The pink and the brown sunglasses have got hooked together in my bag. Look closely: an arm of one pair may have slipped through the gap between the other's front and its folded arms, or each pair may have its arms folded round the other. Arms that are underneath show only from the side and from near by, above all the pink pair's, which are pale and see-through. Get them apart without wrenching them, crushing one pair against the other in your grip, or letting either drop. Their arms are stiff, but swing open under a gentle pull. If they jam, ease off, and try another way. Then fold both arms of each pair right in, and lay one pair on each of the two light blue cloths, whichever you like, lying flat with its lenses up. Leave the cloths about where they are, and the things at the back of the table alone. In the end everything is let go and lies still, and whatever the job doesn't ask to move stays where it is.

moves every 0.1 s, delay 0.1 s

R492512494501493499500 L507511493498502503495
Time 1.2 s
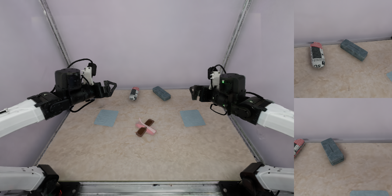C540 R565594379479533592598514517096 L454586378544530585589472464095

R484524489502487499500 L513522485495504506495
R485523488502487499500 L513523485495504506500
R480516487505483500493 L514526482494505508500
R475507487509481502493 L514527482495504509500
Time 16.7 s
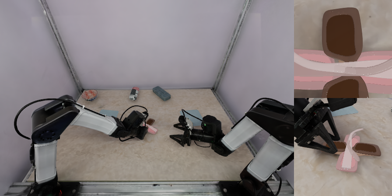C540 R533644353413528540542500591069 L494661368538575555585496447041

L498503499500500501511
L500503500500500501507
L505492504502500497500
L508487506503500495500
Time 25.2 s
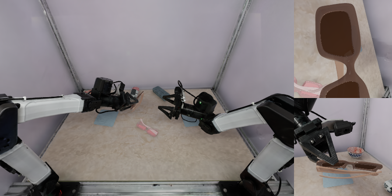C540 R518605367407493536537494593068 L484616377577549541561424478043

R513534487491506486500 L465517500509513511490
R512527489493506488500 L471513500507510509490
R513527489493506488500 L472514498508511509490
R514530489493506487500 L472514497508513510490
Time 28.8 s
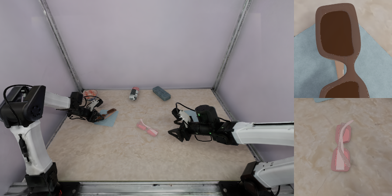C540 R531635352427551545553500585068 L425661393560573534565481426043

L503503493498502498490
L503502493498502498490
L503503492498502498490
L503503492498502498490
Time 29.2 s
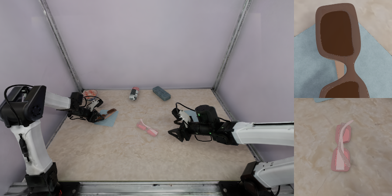C540 R531635352427551545553500585068 L425661394560573534565481426043

L503502493498502498490
L502501495
L502500496
L501500497
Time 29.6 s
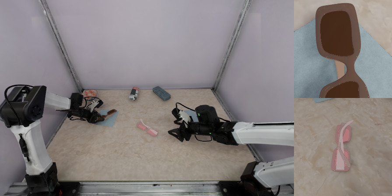C540 R531635352427551545553500585068 L425662393561572533563480425043

L501500497
L500500498
hold
hold
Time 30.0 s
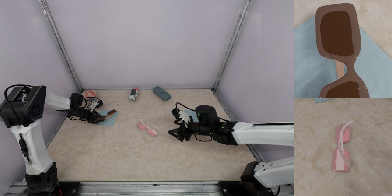C540 R531635352427551545553500585068 L425662392562572532563479425043

hold
hold
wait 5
L500500501500500500514
L500500501500500500514
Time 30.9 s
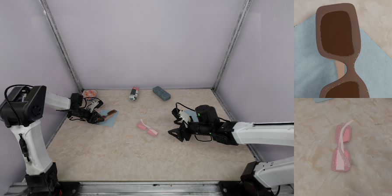C540 R531635352427551545553500585068 L425662392562572531563478425044

L500500501500500500511
hold
hold
hold
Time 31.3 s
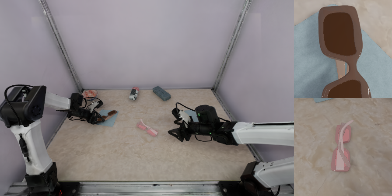C540 R531635352427551545553500585068 L425662391562572531563478425055

R509496505501495502500 L494486498
R518491510502490504500 L489472495
R522489512502486505500 L485463494
R525486510502479506500 L489450495504502501500
R522483506502473507500 L495445494507504502500
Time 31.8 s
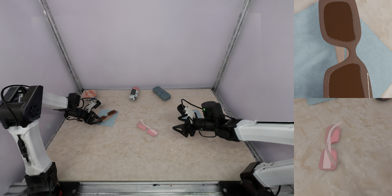C540 R539634358425549545552500586068 L422660389561573529564475427055

R514483502502474506500 L500455493506505501500
R515484501501472507500 L513468488507509503505
R517487498499469507500 L524478486508514506505
R514490497498473507500 L524483488508513506500
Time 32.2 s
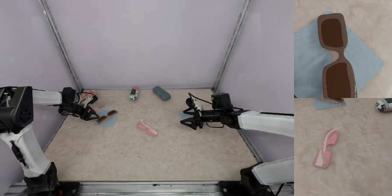C540 R547628364417544534537498593068 L421649387561573530561480423058

R508493493498480506500 L532486485510516508500
R496499480496485506500 L534491484511517510500
R493500480495489505500 L539495481512519512500
R494499487496492505500 L543497479513520513500
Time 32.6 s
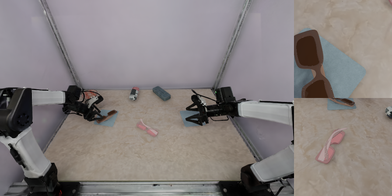C540 R552627366412542523524497597068 L431646384563574525548489413060

R495498490496494504500 L541497481514520513500
R495498491496495504500 L538496484516519513500
R496499493496496504500 L537495487517519513500
R497499496497497503500 L538496487517519513500
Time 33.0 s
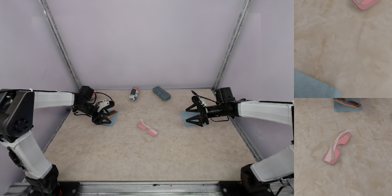C540 R551626364411541519520499598068 L446646377560578518528500404060

R498499498498498502500 L538495487517519513500
L538494488518519513500
R500498501 L538492490519519512500
L540489493519519511500
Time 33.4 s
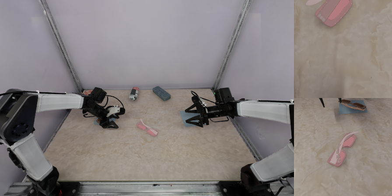C540 R550626363409539515518502598068 L460648368554583512502513401060

L541487496520519510500
L543487498520519510500
L541493495518519511500
L540498493517519512500
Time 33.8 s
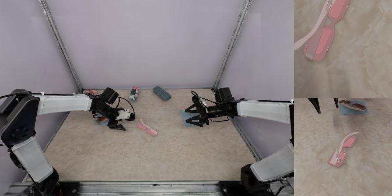C540 R550626363409539515517502598068 L472645365552585513482526405060

L540499492516518513500
L541498493516518513500
L528497498513512510500
L526501502512512510500
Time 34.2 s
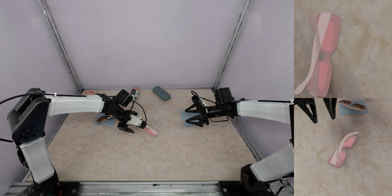C540 R550626363409539515517502598068 L488646360546588513457534417060

L524505504511512511500
L528510511505509514500
L527513512500506515500
L519511510497503515500
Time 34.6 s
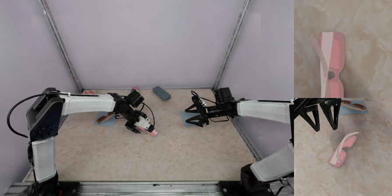C540 R550626363409539515517502598068 L497649362539591512446533423060

L508511508496501514500
L502509505497500513500
L502507504498500511500
L501506503498500509500
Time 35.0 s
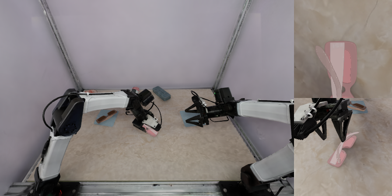C540 R550626363409539515517502598068 L501652366531595507443524422060

L501506502499500508500
L502504502499500508500
L503503503500500507500
L503503504500500507500
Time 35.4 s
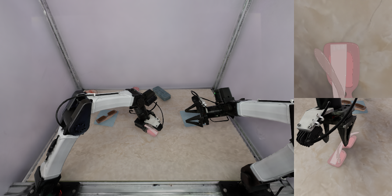C540 R550626363409539515517502598068 L502654367526597503442518421060

L501503501500500506500
L500501500501501505500
L498500499502501504500
L499498499502501504500
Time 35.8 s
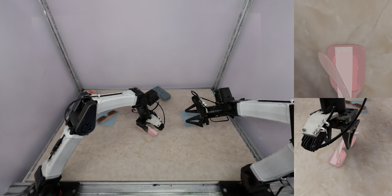C540 R550626363409539515517502598068 L503656368523597501441514421060

L500497500503500503500
L500497501503500503500
L500498500503500502500
hold
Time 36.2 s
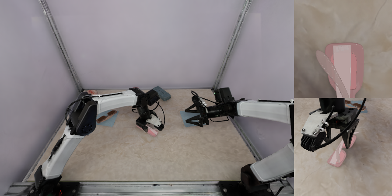C540 R550626363409539516518502598068 L503656368521598502440514421060

hold
hold
hold
hold
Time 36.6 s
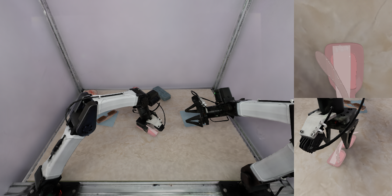C540 R550626363409539516518502598068 L503656368520598503440515421060

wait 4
L500507500497499504500
L500514500495499507500
L500519501494499509500
L496527497494499509500
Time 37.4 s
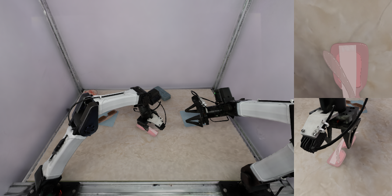C540 R550626363409539516518502598068 L505655370520598503440514421060

L492527494494499509500
L493521494496499506500
L497515497498499503500
L500514498
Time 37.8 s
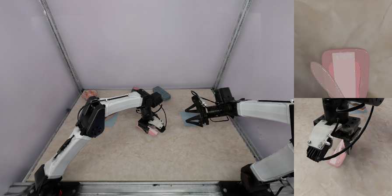C540 R550626363409539516518502598068 L504661369513599499439507421060

L500516498
L500519497
L499519497
L498519497498499502500
L497519496498499503500
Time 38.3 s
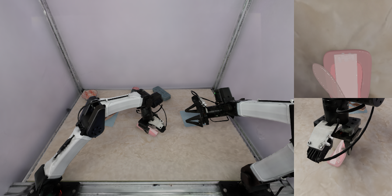C540 R550626363409539516518502598068 L504661369514599499439508421060

L497518496498499503500
L497517496498499503500
L497517496498499503500
L497515496498499503500
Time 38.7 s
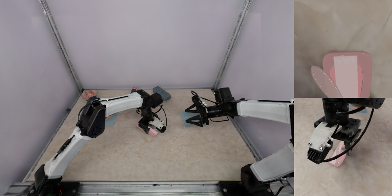C540 R550626363409539516518502598068 L504662369513599499440507421060

L498510497
L500503499
L500499501
L500500501500500500495
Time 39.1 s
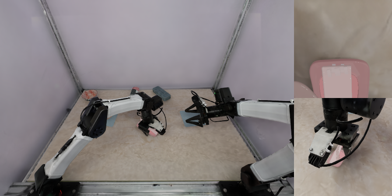C540 R550626363409539516518502598068 L503666368511599497440504420060

L500499500500501500495
L501499500501501499490
L501499501501501499490
L501499501501501499490
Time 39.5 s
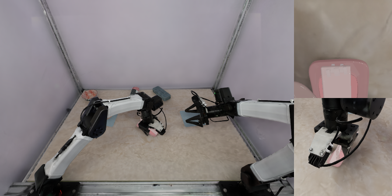C540 R550626363409539516518502598068 L503666368511599497440504420051

L502499502501500499490
L502499503501500499490
L502499503501500499490
L502499503501500499490
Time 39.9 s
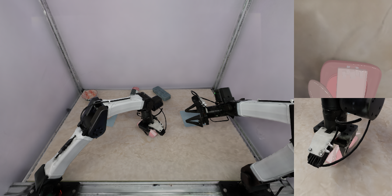C540 R550626363409539516518502598068 L503666367510599496440503420043

L502499503501500499495
L502499503501500499495
L502499503501500499495
L502499503501500499505
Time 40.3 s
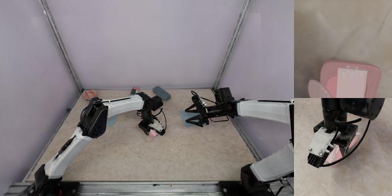C540 R550626363409539516518502598068 L503666368511599497440504420043

L502499503
L502499502
L501499502
L501499502
L501499502
L502499502
L502499502
L502499502
L502499502
L501499502
L502499501
R495499502500500501500 L502484501
R491499505501499503500 L502469501
R489499505501499503500 L501464501
R485500506500498505500 L496460498496499495500
R482501506498498506500 L488465492491498493500
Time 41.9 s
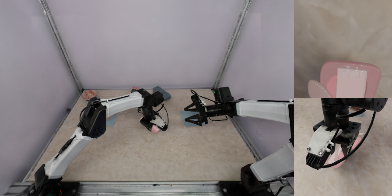C540 R548625365408537517517498598068 L508658372518598503441513421043

R481501507498498507500 L486462489487496488500
R479500506498497508500 L487449493486495481500
R479499506499497508500 L493438498487494475500
R479498505498496509500 L499436499488494472500
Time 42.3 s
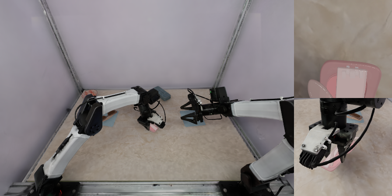C540 R544625368407533517517498599068 L504656371524597495444509417043

R479498504498496509500 L502442496487494471500
R479497503498496509500 L503450492486495472500
R478497503499495509500 L503454492485495472500
R478496503499495510500 L504452494486495471500
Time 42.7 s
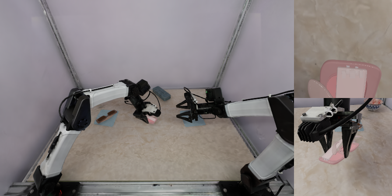C540 R539625371405527515516498599068 L503645374547588490453515413043

R479497504499495509500 L504448495486494470500
R479495505500496509500 L504445495487494469500
R479493505500496509500 L505443496487495468500
R478492506501496509500 L505442496487495468500
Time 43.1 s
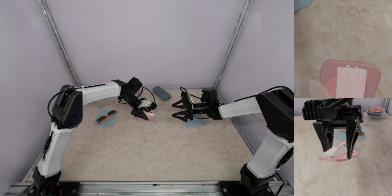C540 R534626373403520513513500599068 L503639375566574487464516408043

R478491506501495509500 L504442497487495468500
R479491507502496509500 L503443497487496468500
R479491506502496509500 L503441498488496468500
R479491506502496509500 L502439499489497468500
